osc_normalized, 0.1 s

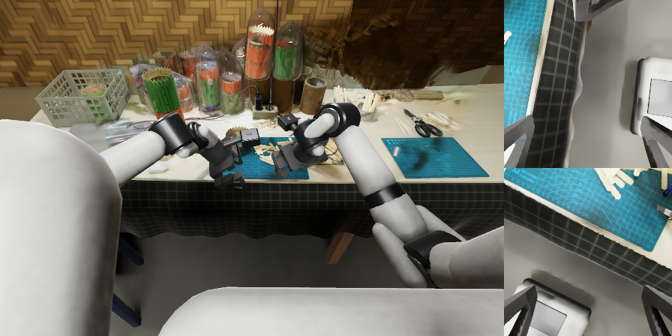R 547 -53 148, 39 19 -90, 45 -89 1, 89. L 511 85 150, 10 -54 -84, -99 -14 -3, 89. Base. Camera 61 59 630, 70 -1 -71, 0 -100 1

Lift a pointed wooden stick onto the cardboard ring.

[0.000, 0.000, 0.000, 0.000, 0.000, 0.000, -0.98, 0.000, 0.000, 0.000, 0.000, 0.000, 0.000, -0.99, 0.029, 0.007, -0.001]
